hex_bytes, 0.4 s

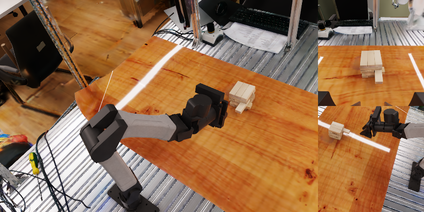R 47 888 710, 57 38 72, 78 1 -62, 42. Camera 1002, -15 74 65, 98 19 0

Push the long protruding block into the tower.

68B83A99481C9FB8006EA
